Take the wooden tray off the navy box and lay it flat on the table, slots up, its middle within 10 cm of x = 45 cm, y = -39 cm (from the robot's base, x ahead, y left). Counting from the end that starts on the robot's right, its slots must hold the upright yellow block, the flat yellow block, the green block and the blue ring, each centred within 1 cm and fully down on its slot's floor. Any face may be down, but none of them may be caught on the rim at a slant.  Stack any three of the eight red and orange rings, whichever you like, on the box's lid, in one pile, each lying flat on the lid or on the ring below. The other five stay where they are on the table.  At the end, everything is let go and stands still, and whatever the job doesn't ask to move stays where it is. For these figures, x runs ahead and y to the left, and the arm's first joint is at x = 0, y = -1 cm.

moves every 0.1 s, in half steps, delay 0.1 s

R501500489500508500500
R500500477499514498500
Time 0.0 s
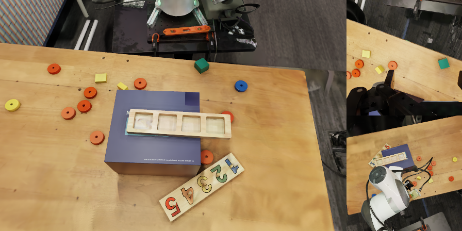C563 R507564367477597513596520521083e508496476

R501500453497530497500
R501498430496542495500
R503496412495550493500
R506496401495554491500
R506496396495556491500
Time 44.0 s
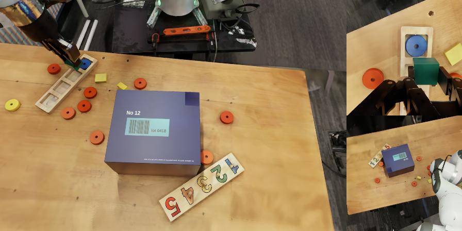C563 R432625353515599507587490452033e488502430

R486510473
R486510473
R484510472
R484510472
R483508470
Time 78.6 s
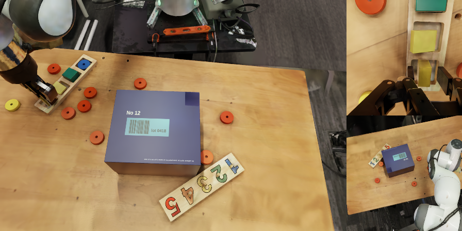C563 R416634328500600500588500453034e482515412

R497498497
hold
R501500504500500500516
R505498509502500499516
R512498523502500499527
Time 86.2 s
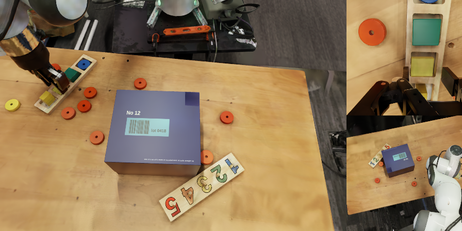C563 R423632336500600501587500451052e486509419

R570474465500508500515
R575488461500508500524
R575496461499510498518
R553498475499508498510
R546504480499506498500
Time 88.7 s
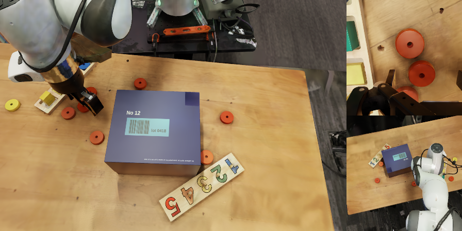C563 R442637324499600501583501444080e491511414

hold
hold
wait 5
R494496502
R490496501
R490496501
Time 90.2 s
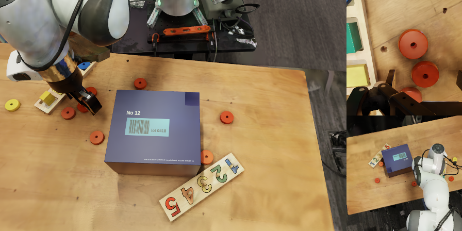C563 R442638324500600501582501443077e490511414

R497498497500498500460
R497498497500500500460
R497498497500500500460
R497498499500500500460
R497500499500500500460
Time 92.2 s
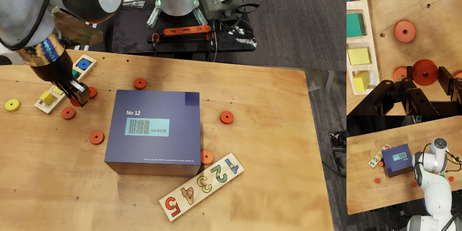C563 R443621321501600498583498445036e492507420

R559404494508504504490
R563424491508504504490
R569444487506504504490
R572456481506506504490
R576468480506506506490
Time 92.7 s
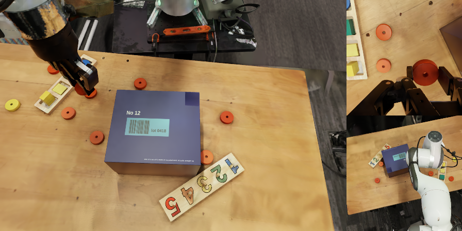C563 R455604318502600497584497446036e496502426

R579474479506506506490
R581484478506506506490
R579488479506506506490
R555494487506506506490
R547498488506504506490
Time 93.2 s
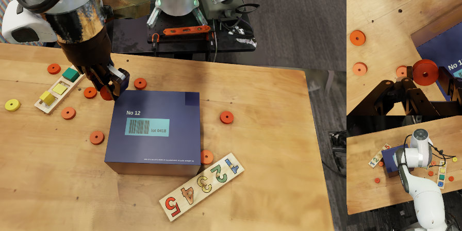C563 R472600312502600498584497446036e500502426

R538502489506506504490
R536504488506506504490
R530504488506506506490
R522512490506506506490
R514520491505506507490
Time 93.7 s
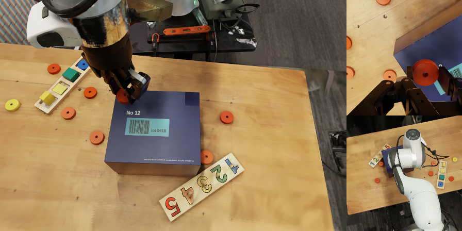C563 R480600310503600498584497445036e501502425

R508524493505504507490
R506526492505504507490
R506524492503504508490
R505524490503506508490
R504524488500506506490
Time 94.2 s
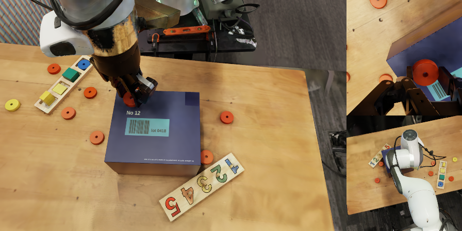C563 R482603310503600500584498446036e502503424

R502520489500506506490
R501516489500504506490
R499512492500504506490
R499508492500504506490
R497508492500504506490
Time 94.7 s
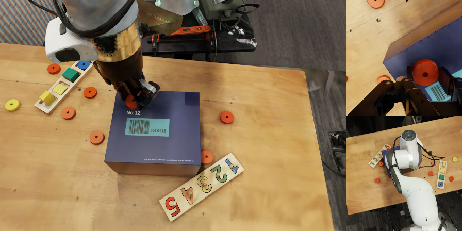C563 R482604309503600500584498445036e502503423

R497508492500506506490
R498508494500504506490
R499506496
R499504498
hold
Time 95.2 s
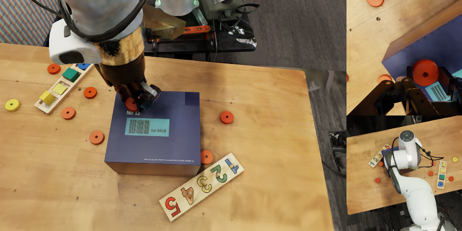C563 R482605308500600500583500444036e502504422

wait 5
R499500498
R499504498
R499508498
R499512498
R499510498
R499508498
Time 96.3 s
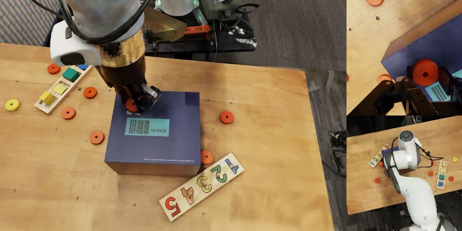C563 R482606308499600500583500444036e502504422

R500506500502500499519
R500504500500500500519
R500504500500500500519
R500502500500500500513
R500502500500500500505
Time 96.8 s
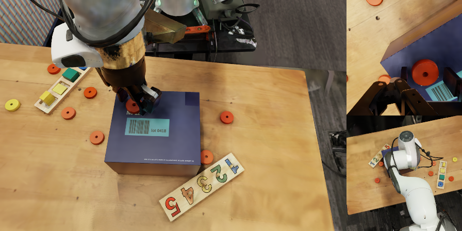C563 R482607308499600500583501444055e502504421

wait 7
R498490501
R499480503
R498470524500500500509
R496460550502500499509
R493464579502500499517
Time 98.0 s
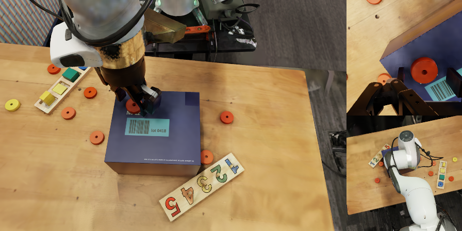C563 R482605308499600499583500444064e502503423

R494470606504500499510
R493484621504500499517
R496496628503500497509
R496512624501500497508
R496524618
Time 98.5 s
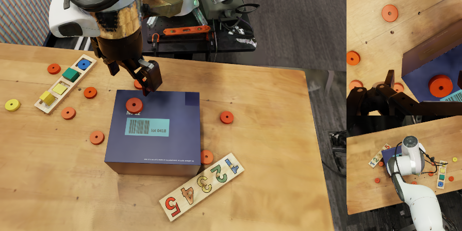C563 R481603322500600501582501443083e502499433

R497540607
R499552600
R498562585
R498570575
R498574562
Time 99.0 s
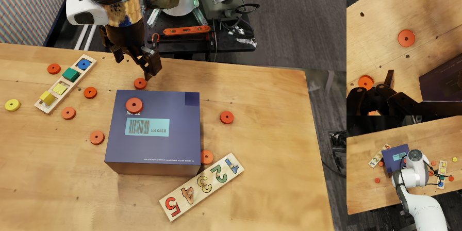C563 R480614336500600501581501442083e502497441

R497578552
R497554539
R495552529
R494550519
R495552517
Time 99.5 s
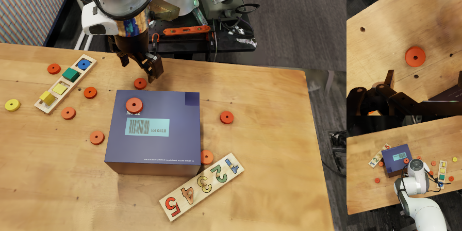C563 R480624342500600501581501442083e502497440

R494540513
R496536512
R495530510
R495528510
R495526510
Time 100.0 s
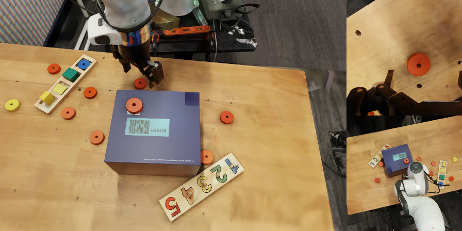C563 R480632342499600501582501442083e502498436

R495524510
R497524510
R497522510
R497520510
R497514510
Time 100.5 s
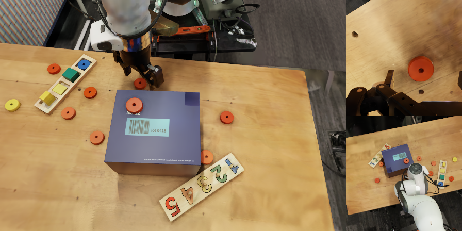C563 R480636342498600501582502442083e501499434

R497510510
R499504509
R499502509
R499502509
R499502509
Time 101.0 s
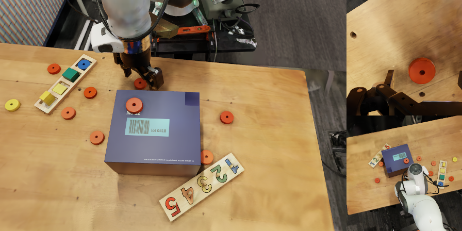C563 R480637343499600501582501443083e501499433

R498500507
R498500507
R499498504
R501496504
R503496501
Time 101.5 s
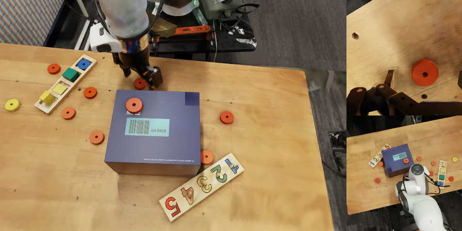C563 R479638343500600501582500443083e501499433

R503496501
R503494501
R503496501
R503496501
hold
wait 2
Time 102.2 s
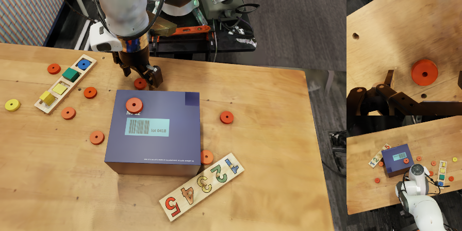C563 R479637344500600500582500443083e501499433

hold
hold
R500500500500500500488
R497500499500500500488
R497500499500500500460
R497500499500500500460
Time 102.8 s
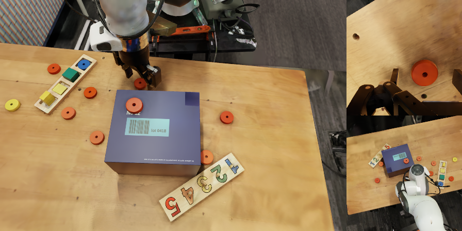C563 R479637344500600500582500443070e501499434

R497500499500500500460
R497500499500500500460
R497500499500500500460
R497500499500500500460
R497500499500500500464
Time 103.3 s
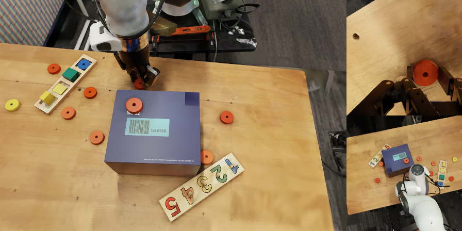C563 R479637344500600500582500443035e501499434

R498500501500500500464
R498500501500500500464
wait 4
R498490501
R500478500
R499442498
R499410498
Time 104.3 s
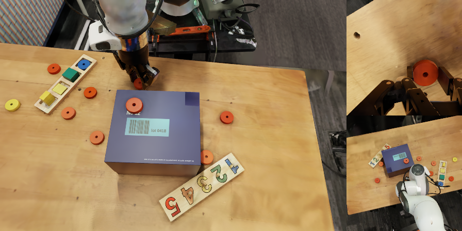C563 R479635343500600499582499443035e501498436

R501378491
R499358485
R501356472
R501362461
R502388451506500504490
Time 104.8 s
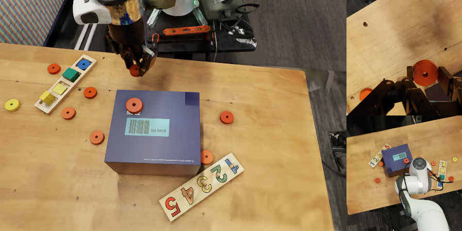C563 R479612339502600498582497444035e502496445

R505410441506500506490
R507438428506500506490
R507456417506502506490
R507476404508504506490
R509492397510504505490
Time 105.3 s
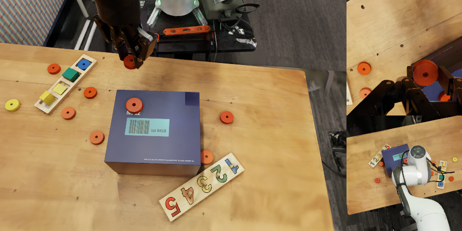C563 R480596329502600496584497445035e502496444

R507504417510504503490
R508512419510506503490
R509516427507506502490
R510514431507506502490
R511512441507506502490
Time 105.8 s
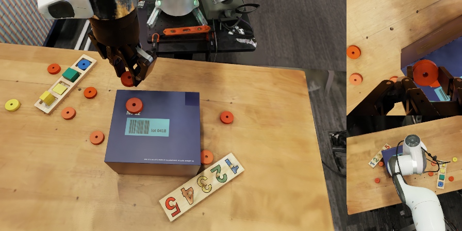C563 R481596318500600497584498446035e502499434

R511518454507506502490
R510524463507506502490
R509528471506506500490
R510528475506506500490
R509528476504506501490
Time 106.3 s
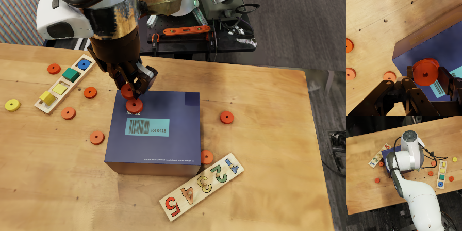C563 R481599312500600499584499446035e502501428

R509526476504506501490
R508526474503506501490
R509522476503506501490
R509518476503506501490
R509514478501506502490
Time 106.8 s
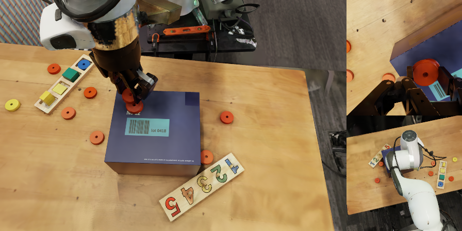C563 R481601311501600500584499446035e502502426

R508512480501506502490
R508512480501506502490
R508512480501506502490
R507512483
R504510486
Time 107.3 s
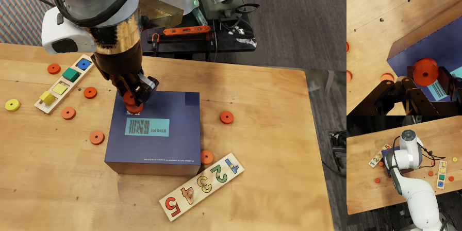C563 R482602310501600500583499444035e502503424

R499506492
R497500497
R496498501
R497496503
R498496505
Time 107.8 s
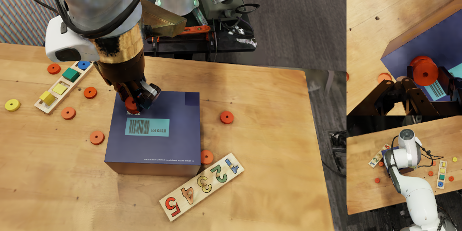C563 R483603308500600500582500443035e502504422

R496498506
R498498505
R498498505
R499498504
R499498504
R499498504
R501500504
R501504502
R501506502
R501510502
R501510502
R501510502
R501508502500500500519
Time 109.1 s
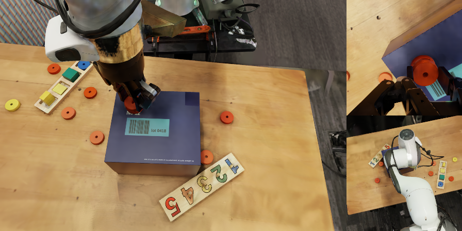C563 R482603308500600500583500444035e502504422

R502508499500500500519
R502508499500500500519
R502506499500500500513
R502504499500500500505
hold
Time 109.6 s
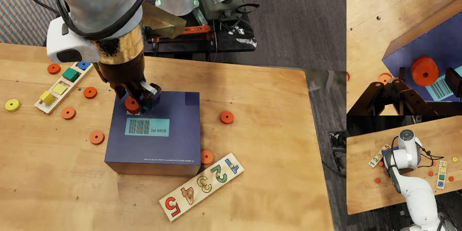C563 R482604308500600500583500444055e502504422

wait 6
R497488499
R497476499
R476468515500506500511
R454460531500514500511
R431464551502522499519
R418470569504528499511
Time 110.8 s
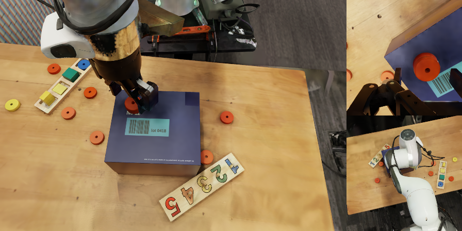C563 R478601308499600498580500439066e501503424

R417482579504530499516
R421490583504530499508
R426500581504530499507
R428506578501530497500
R430518573501530497500
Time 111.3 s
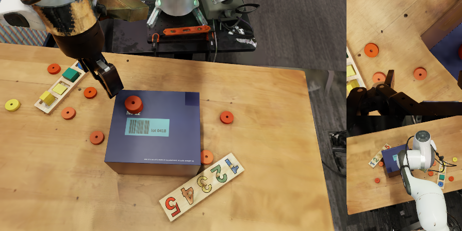C563 R462601320499600500566501425082e499501429

R431526569499532498500
R438540564499532498500
R444550558497532499500
R454560550497530499500
R460568543497530499500
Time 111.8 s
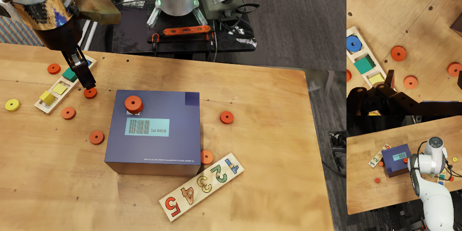C563 R451608329499600501552501415082e496500431

R468578536499532498500
R473586526499532498500
R481586517499530498500
R486580509499528496500
R489568506499524496500
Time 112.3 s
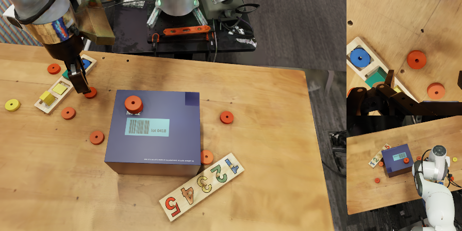C563 R445623335498600501536502407082e495502428

R492544503499516496500
R492534503499510496500
R494526502497506497500
R494524502497506497500
R494524502497504497500
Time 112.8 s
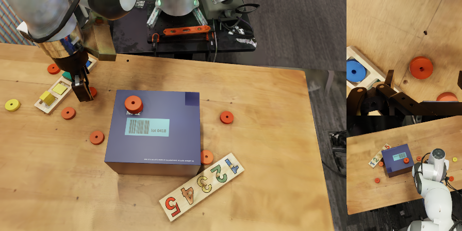C563 R445632335498600501529502404082e494504423

R496522501
R496522501
R496520501
R496520501
R496514501
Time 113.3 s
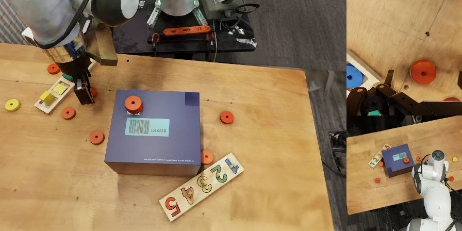C563 R444636335498600501528501404082e493505422

R498510501
R498504501
hold
hold
hold
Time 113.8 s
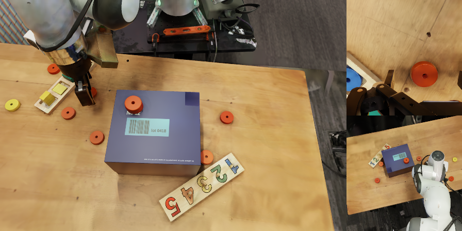C563 R444637335498600501527501404082e493506421

hold
hold
hold
hold
hold
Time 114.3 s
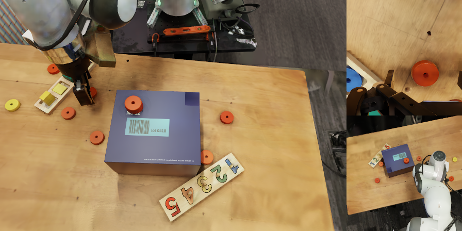C563 R444637335500600500527500404082e493506421

hold
hold
R500500500502500499488
R496500499502500499488
R496500499502500499460
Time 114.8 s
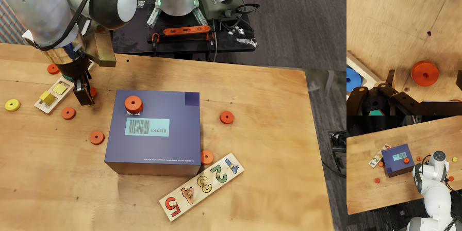C563 R444637335500600500527500404071e493506421

R496500499502500499460
R497500499502500499460
R497500499502500499460
R497500499502500499460
R499500498500500500460
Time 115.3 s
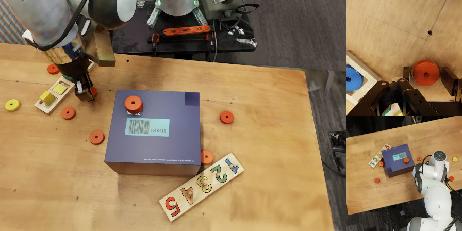C563 R444637335500600500527500404036e493506421

R499500498502500499463
R500500500502500499464
R500500500502500499464
hold
hold
